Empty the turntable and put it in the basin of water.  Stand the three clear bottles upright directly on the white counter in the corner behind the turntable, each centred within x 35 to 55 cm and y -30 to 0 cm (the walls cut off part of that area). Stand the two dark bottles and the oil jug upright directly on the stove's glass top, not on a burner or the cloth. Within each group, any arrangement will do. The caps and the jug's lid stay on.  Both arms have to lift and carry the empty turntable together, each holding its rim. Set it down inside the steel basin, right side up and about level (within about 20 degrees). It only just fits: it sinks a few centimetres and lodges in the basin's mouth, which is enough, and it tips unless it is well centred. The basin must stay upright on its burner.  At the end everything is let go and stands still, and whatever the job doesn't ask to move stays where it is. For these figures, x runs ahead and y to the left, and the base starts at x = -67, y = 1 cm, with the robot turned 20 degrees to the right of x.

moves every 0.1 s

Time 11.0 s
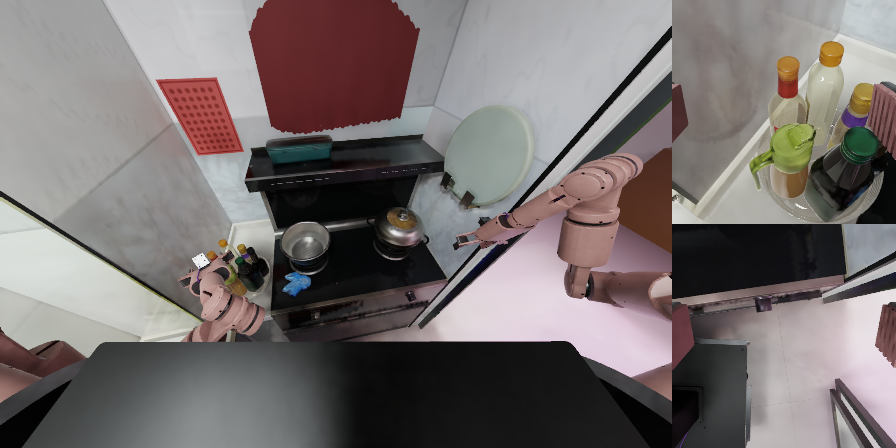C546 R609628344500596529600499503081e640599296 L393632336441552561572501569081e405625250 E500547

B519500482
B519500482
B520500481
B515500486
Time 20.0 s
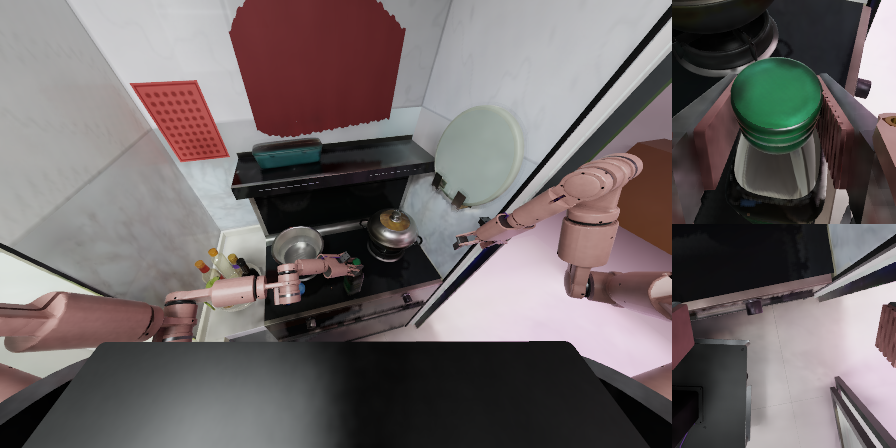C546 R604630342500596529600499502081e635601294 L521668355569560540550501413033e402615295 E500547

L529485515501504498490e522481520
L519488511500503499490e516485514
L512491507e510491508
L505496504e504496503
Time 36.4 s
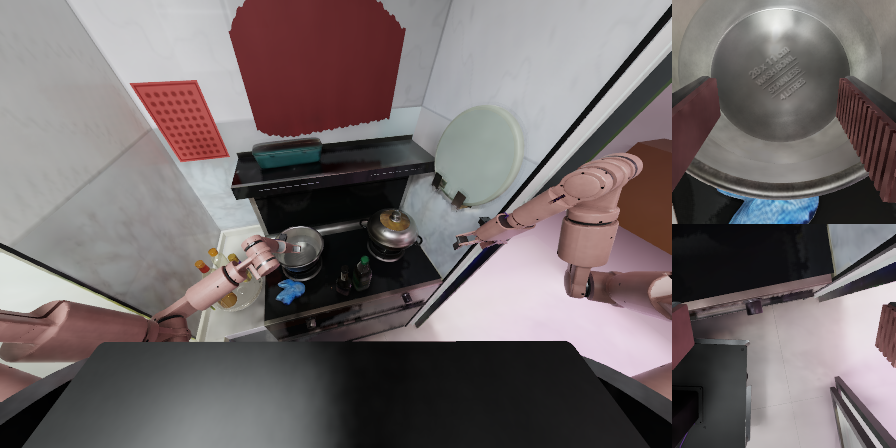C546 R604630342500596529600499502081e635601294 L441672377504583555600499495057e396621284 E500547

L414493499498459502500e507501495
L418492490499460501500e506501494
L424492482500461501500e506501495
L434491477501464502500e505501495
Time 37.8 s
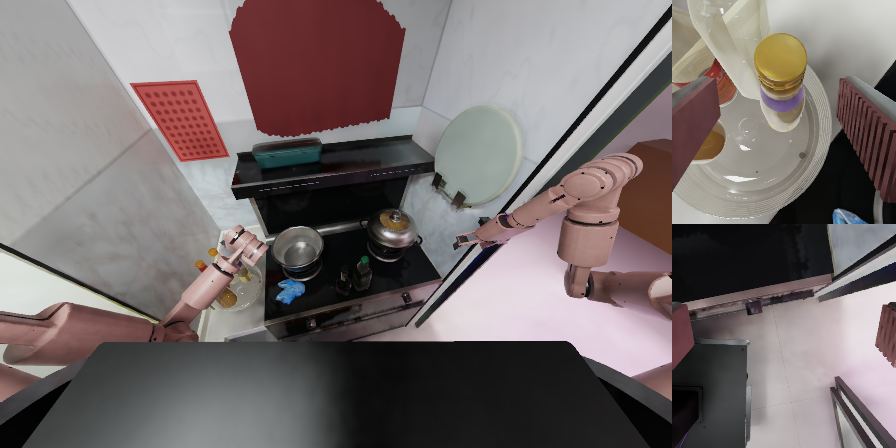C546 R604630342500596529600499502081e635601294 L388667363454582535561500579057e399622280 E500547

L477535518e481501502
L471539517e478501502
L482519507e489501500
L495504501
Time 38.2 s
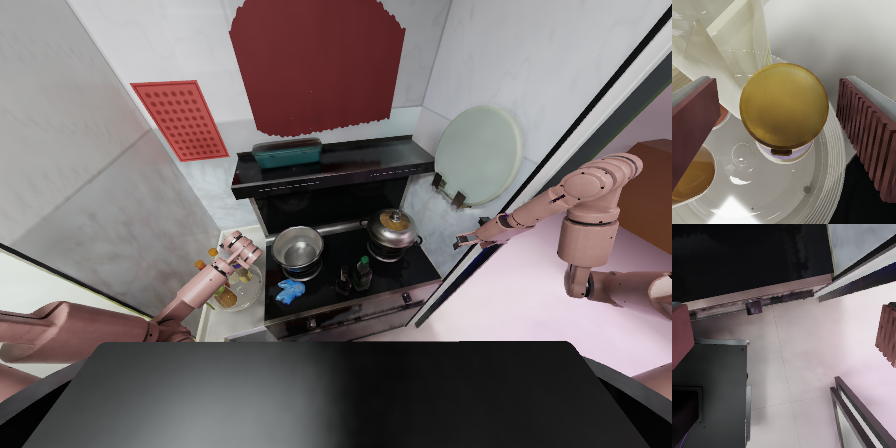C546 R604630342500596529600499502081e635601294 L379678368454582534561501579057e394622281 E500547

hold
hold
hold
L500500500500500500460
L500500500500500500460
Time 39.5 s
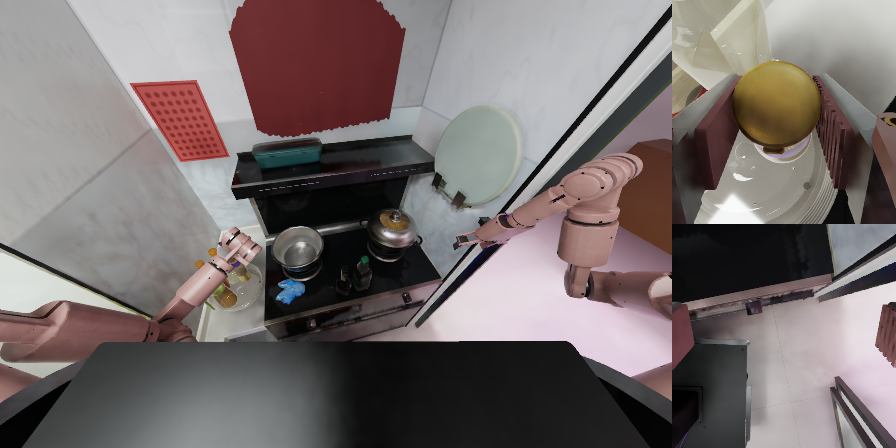C546 R604630342500596529600499502081e635601294 L380674368454582534561501579033e394622282 E500547

L500486501
L500485500
L500486501
L500486501
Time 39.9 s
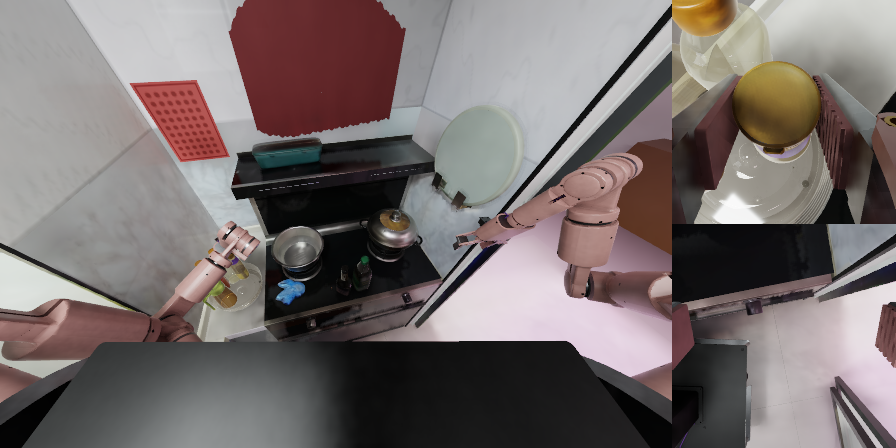C546 R604630342500596529600499502081e635601294 L379668368454582534561501579033e395621284 E500547

L500486500
L501486501
L500486501
L500485501
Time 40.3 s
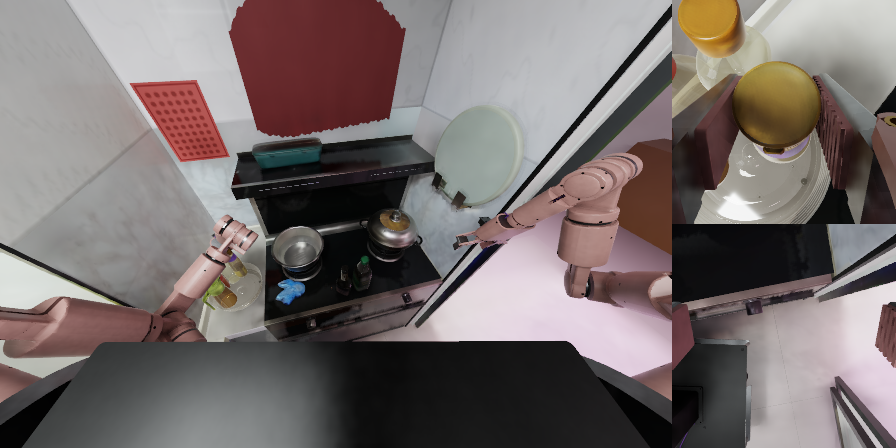C546 R604630342500596529600499502081e635601294 L380662368454582534561501579033e396620285 E500547

L500485501
L500486501
L500486501
L500486501
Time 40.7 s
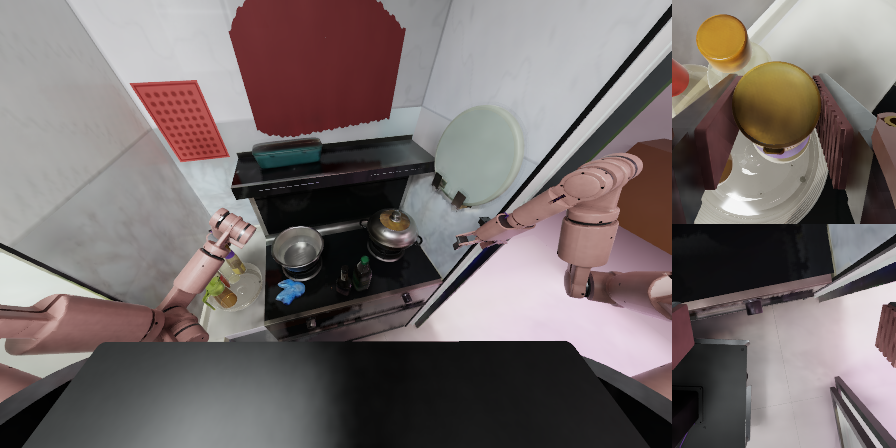C546 R604630342500596529600499502081e635601294 L380656368454582534561501579033e396619288 E500547

L501492501
L501497501
hold
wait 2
L500501503500502501490e499500500
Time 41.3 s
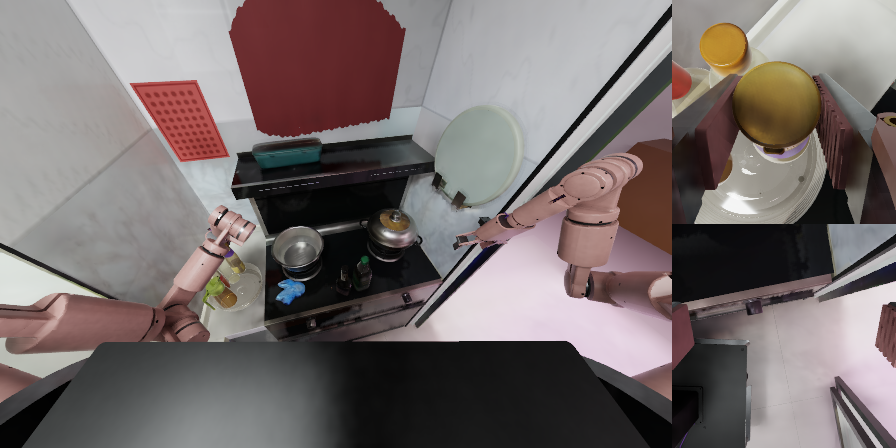C546 R604630342500596529600499502081e635601294 L380654369454582534561501579033e396618289 E500547

L500504514500505501490e496499503
L501508527499510502490e493496509
L501510538499514503490e490493513
L500514545498516503490e487491517
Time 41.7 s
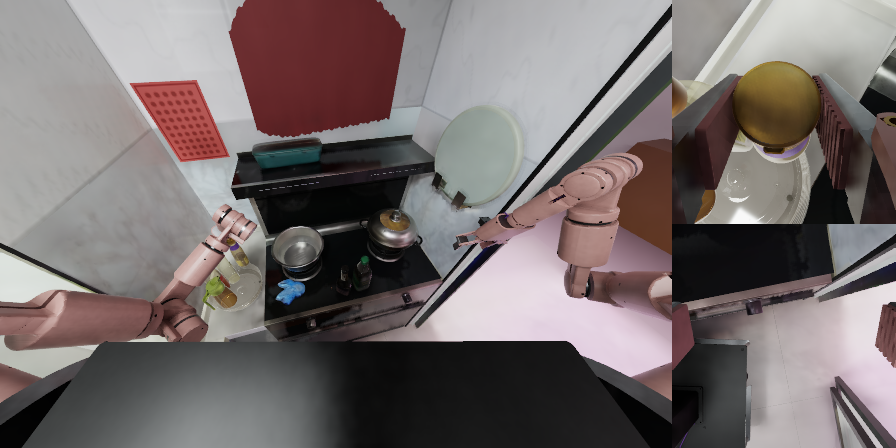C546 R604630342500596529600499502081e635601294 L382658382459581541574504567033e393616293 E500547

L498517548498516502490e486488520
L496518547498516501490e485487520
L494520546498516500490e484485520
L488518542499514500490e484484519
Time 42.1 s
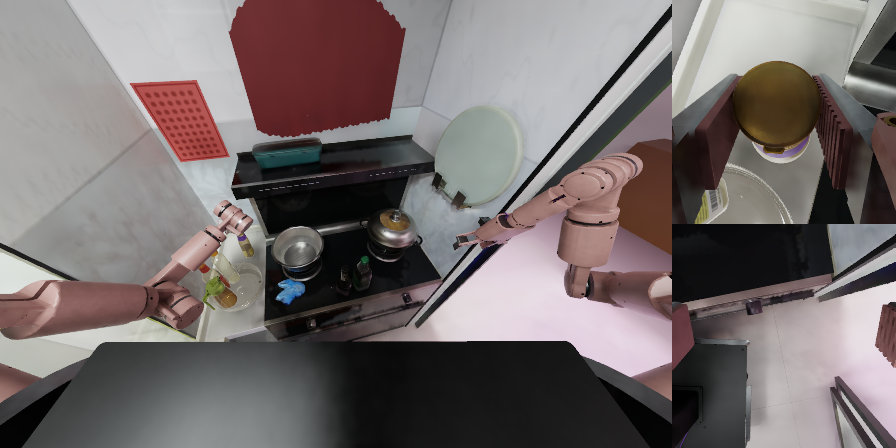C546 R604630342500596529600499502081e635601294 L381667402469582548589506546033e387610301 E500547

L486517537499511499490e485484518
L484511535501509498490e486483517
L483507530502507497490e487485514
L483505523502505497490e489487511
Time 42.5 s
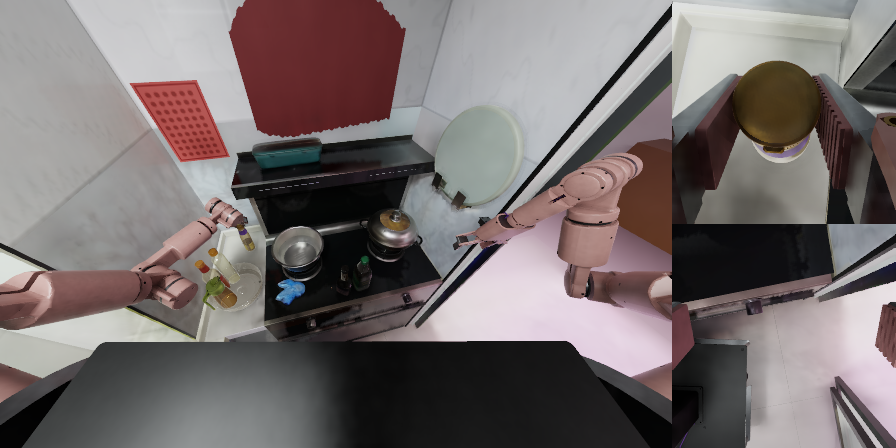C546 R604630342500596529600499502081e635601294 L375673416479583552594503534033e382604308 E500547

L486501517502503498490e492489509
L491501509e495493505
L497500504e498497503
hold
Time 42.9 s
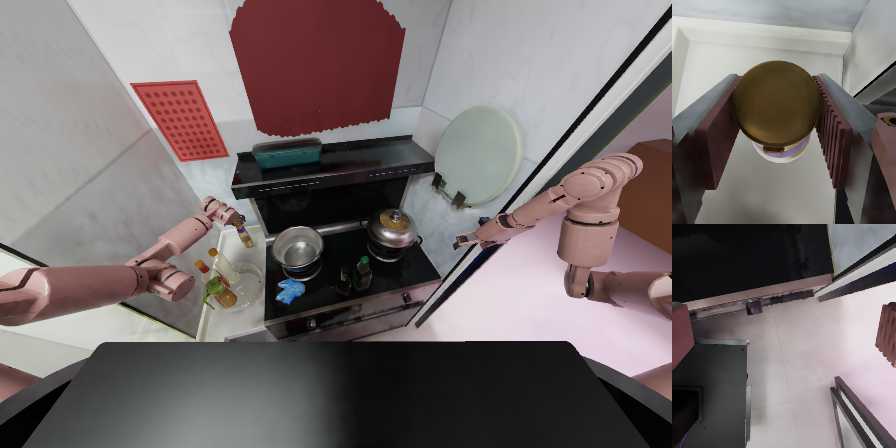C546 R604630342500596529600499502081e635601294 L371673420481582554595501532033e380602310 E500547

hold
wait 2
L500507501e500499500
L500522502e503498502
L500532500e506498503
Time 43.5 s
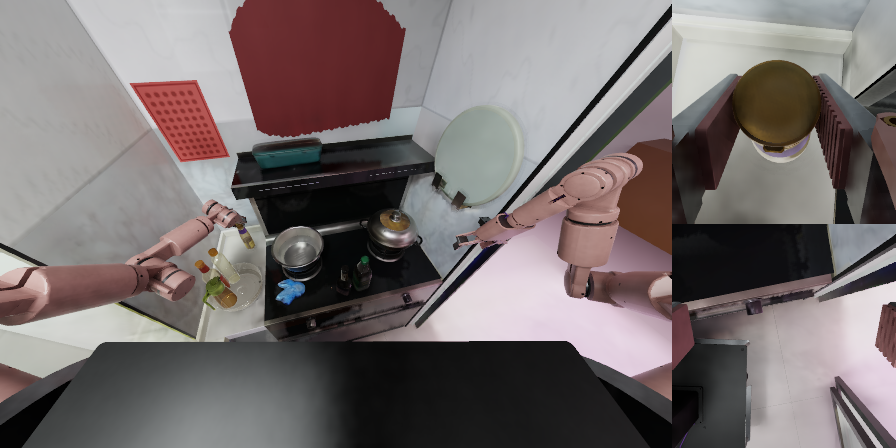C546 R604630342500596529600499502081e635601294 L371677421481582554595500532033e380601311 E500547

L499527498e505498502
L500513498e502500501
hold
hold
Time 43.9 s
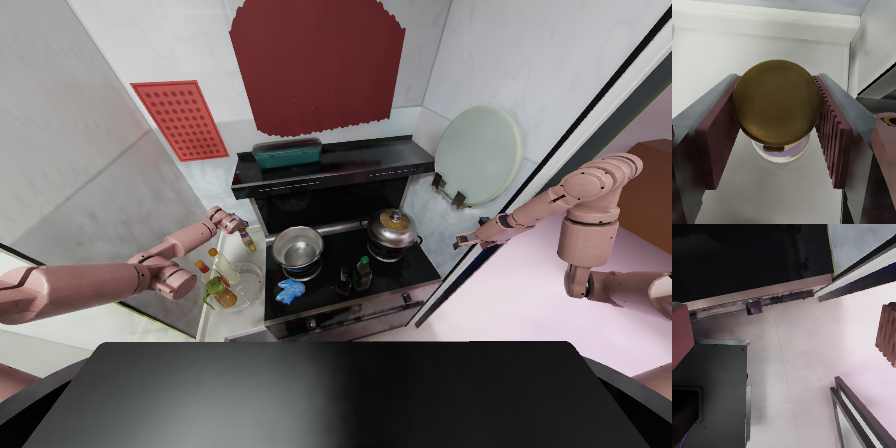C546 R604630342500596529600499502081e635601294 L371684420481582554595501532033e381600311 E500547

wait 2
L500500500500501499526
L500500500500501499526
L500500499500500500523
L500500500500500500506
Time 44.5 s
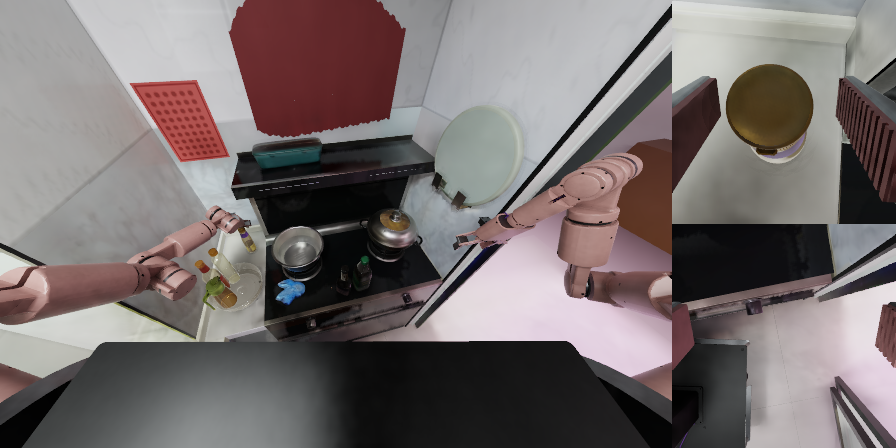C546 R604630342500596529600499502081e635601294 L372683421482582554595500531057e381601311 E500547

hold
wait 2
L500494498
L501489496
L502487495
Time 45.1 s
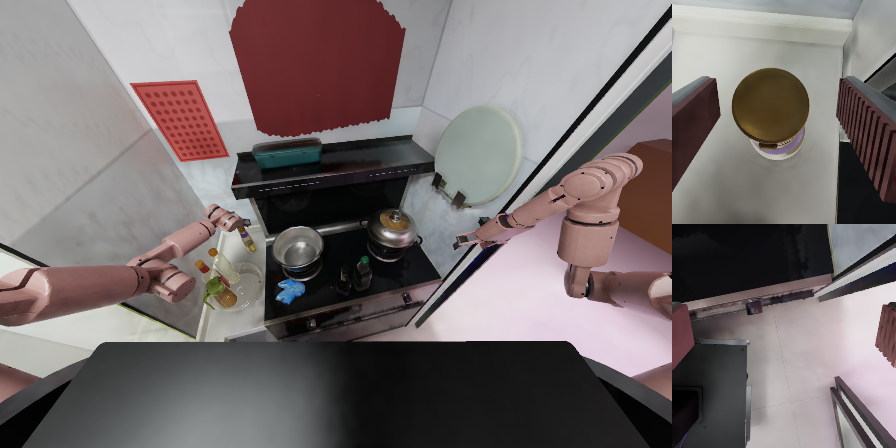C546 R604630342500596529600499502081e635601294 L373680420482582554595500531057e380602310 E500547

L502488495
L502488495
L501490496
L501490496
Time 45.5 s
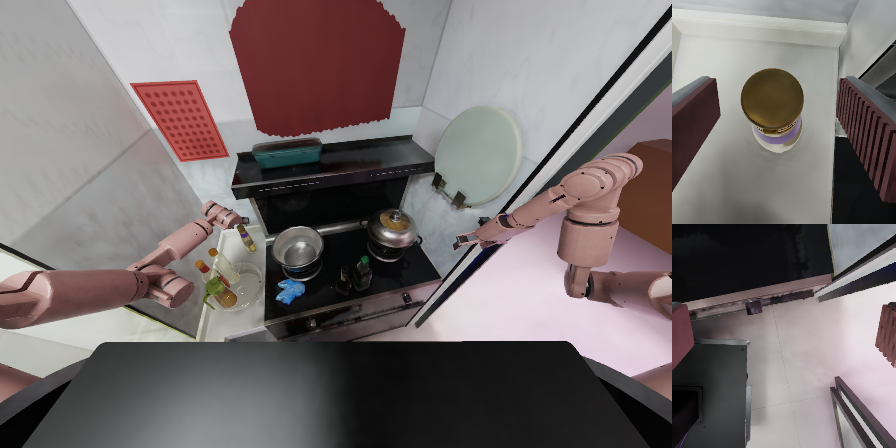C546 R604630342500596529600499502081e635601294 L373675418482582554595500531057e379604307 E500547

L501488495
L502487495
L502488495
L502488495
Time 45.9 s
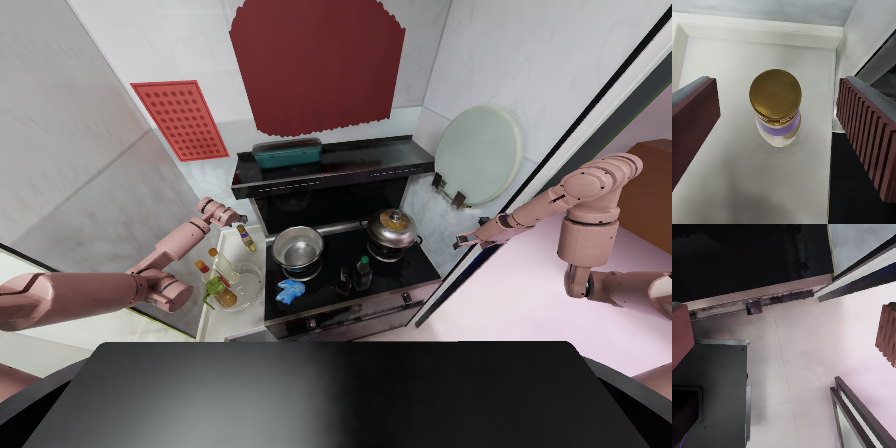C546 R604630342500596529600499502081e635601294 L374670416482582554595500531057e378606306 E500547

L502490496
L501495499
hold
hold
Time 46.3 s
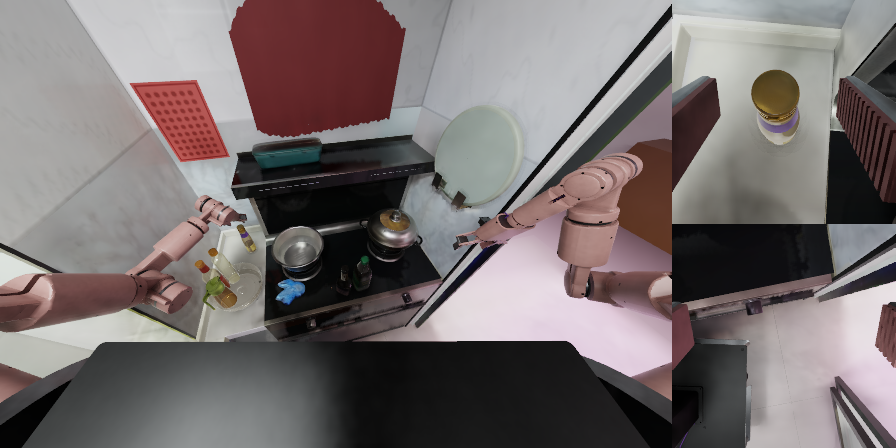C546 R604630342500596529600499502081e635601294 L374667415482582555595500531057e378607305 E500547

hold
L501500499e501501499
L506499496500502500500e503505495
L512497492500504500500e506509491
L517495487501505499500e509513486
L519493483501505498500e511515482
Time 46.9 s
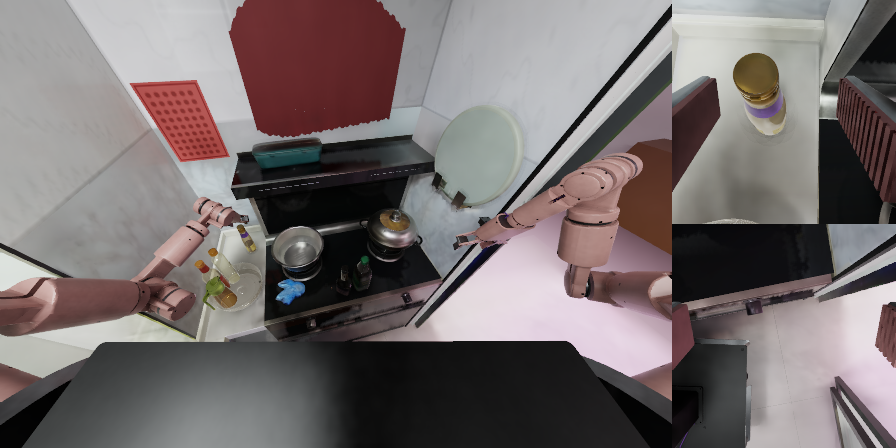C546 R604630342500596529600499502081e635601294 L378666412485582556597500526057e380609302 E500547

L516492477500505498500e513516479
L512490473501505499500e515517476
L507490469501504499500e516518472
L501490464500503499500e517516472
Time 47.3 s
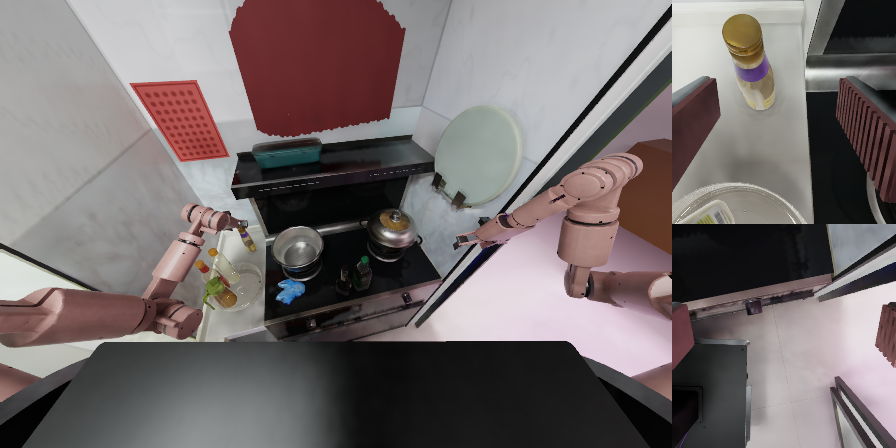C546 R604630342500596529600499502081e635601294 L383662401491581558598498518057e386617292 E500547

L494489460e517515469
L488490456e517513468
L483492454e517512468
L481493454500498501500e516509470
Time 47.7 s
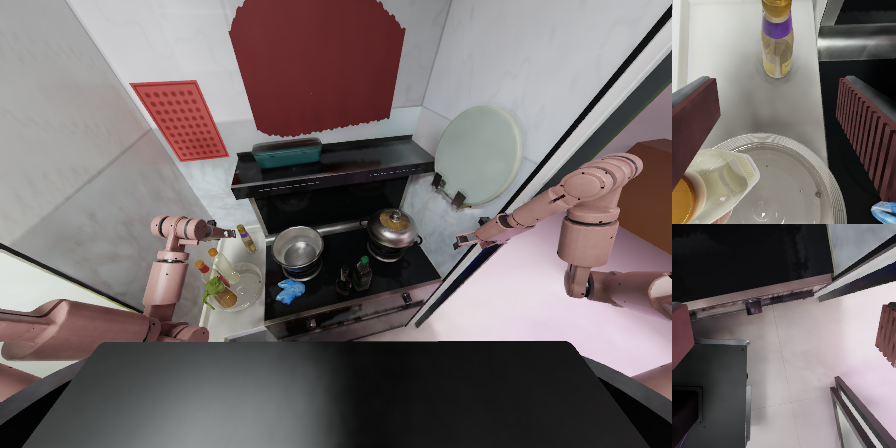C546 R604630342500596529600499502081e635601294 L377656380491581558599498517057e394622278 E500547

L480495454500497501500e516507471
L482496457499498501500e514504476
L484497463498497500500e511503482
L488498472e508501487
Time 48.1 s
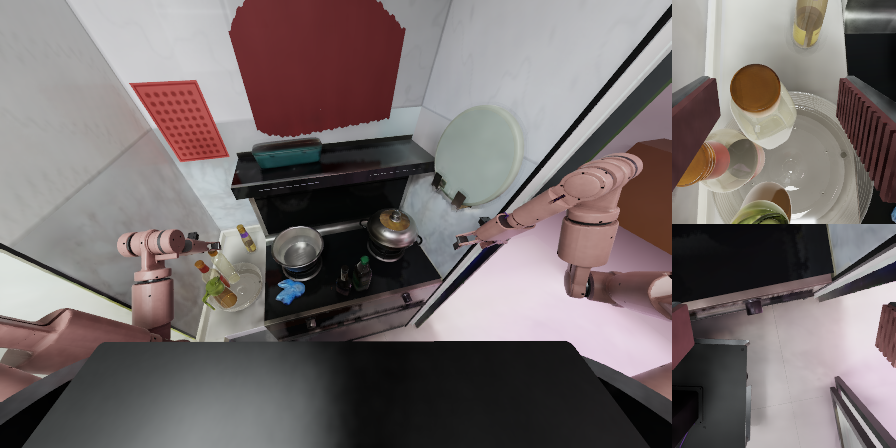C546 R604630342500596529600499502081e635601294 L370654364489582556598500520057e398624269 E500547

L493499483e505501491
L497500493e502501496
hold
hold
